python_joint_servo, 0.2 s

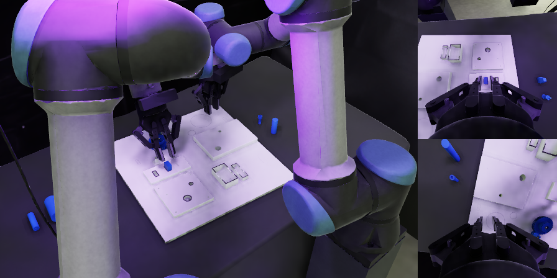R joints -193 -70 114 -133 -91 159, 537 -247 59, -3 -1 -100, -13 99 -1, 25. L joints -219 -60 95 -99 -105 152, 450 -20 68, -48 6 -87, 13 99 0, 21. Camera -272 427 835, 59 -48 -65, -63 -77 0
right.servo_j([-3.372, -1.221, 1.991, -2.319, -1.591, 2.778])
right.gripper.move(0.025)
left.servo_j([-3.817, -1.051, 1.662, -1.733, -1.830, 2.657])
left.gripper.move(0.021)

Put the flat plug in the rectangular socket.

right.servo_j([-3.541, -1.282, 2.066, -2.178, -1.705, 2.548])
